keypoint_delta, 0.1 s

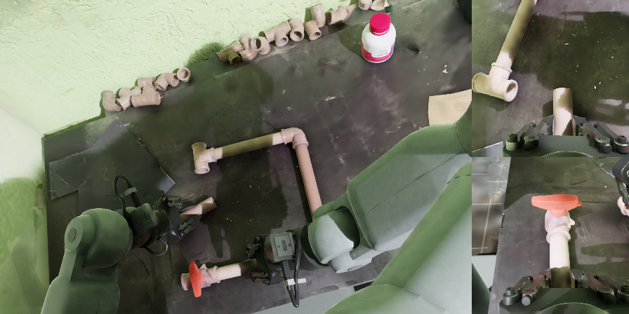R -207 829 94, -68 73 -7, -18 -7 98, 26. L -308 825 223, 29 88 39, 43 25 -87, 25. Camera 847, -24 90 37, 97 26 0

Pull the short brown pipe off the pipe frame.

R500500500505502472494498528 L499500499514508474487493528
